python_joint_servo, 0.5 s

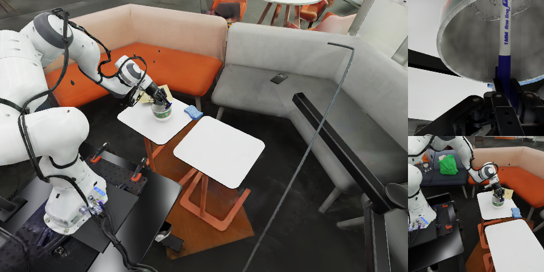R joints 47 62 -37 -102 -13 149 112, 635 29 105, 15 -61 -78, 97 24 0, 13. Camera -149 -540 939, 59 26 -76, 40 -92 0
arm.servo_j([0.828, 1.090, -0.643, -1.774, -0.233, 2.593, 1.958])
arm.gripper.move(0.013)

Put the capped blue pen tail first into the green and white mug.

arm.servo_j([0.850, 1.042, -0.646, -1.805, -0.238, 2.575, 1.956])
arm.gripper.move(0.033)
